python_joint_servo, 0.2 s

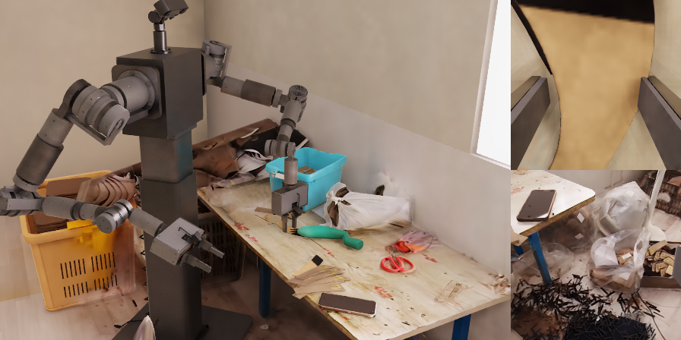R joints 60 -73 -76 -120 28 24 -8, 366 -426 160, 93 -1 -37, -1 -100 1, 80. L joints 14 81 25 -89 -75 63 -61, 415 146 12, 0 0 -100, -43 -90 0, 44. Camera 947 -1675 927, -32 88 -34, 94 34 0
right.servo_j([1.047, -1.274, -1.319, -2.086, 0.491, 0.423, -0.131])
right.gripper.move(0.080)
left.servo_j([0.249, 1.413, 0.441, -1.546, -1.310, 1.093, -1.065])
left.gripper.move(0.044)

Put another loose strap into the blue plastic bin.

right.gripper.move(0.079)
left.servo_j([0.248, 1.411, 0.441, -1.554, -1.307, 1.095, -1.071])
left.gripper.move(0.039)
